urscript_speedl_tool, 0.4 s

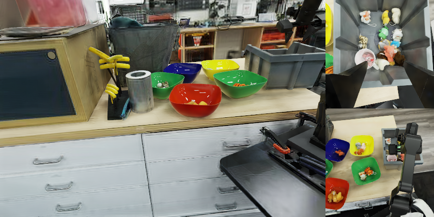R 588 163 865, 10 92 38, 99 -9 -7, 69. Camera 387, -3 48 87, 100 6 0

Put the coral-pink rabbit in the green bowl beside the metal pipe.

speedl(in_tool([-0.008, 0.018, 0.099, -0.11, -0.05, 0.02]), a=5)
rq_move(65)
